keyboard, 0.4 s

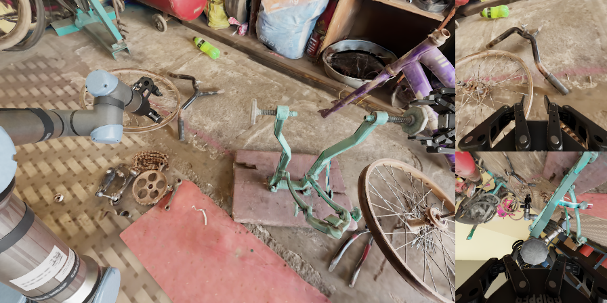R 407 345 323, -100 0 7, -6 56 -83, 76. L -297 629 616, 16 88 45, 76 19 -62, 46. Camera 751, -1 82 57, 100 1 0

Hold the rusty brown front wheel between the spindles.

L> a1 f3 w2 q1 x1
